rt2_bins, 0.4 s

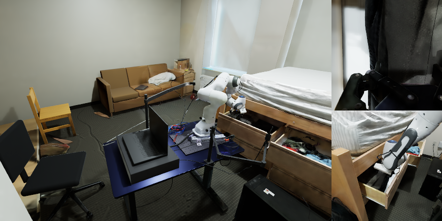R 664 216 661, 21 10 -97, 91 34 23, 87. Camera -906 -1042 1647, 38 82 -43, 91 -42 0

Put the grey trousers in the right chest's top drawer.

0 128 128 124 128 129 129 13
